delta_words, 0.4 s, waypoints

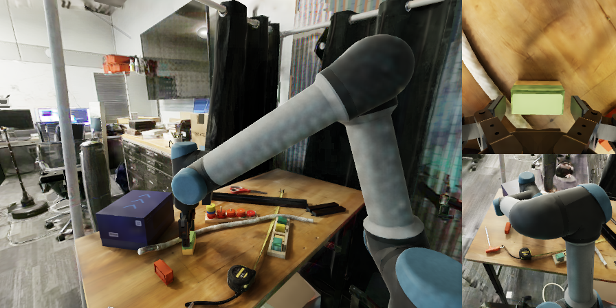R -141 414 587, -1 100 0, 0 0 -100, 77. Camera 461, 0 24 97, 100 1 0

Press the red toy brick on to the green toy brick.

R left 17 up 37 near 47 tipnear 10 ccw 23 tipleft 22 open 1
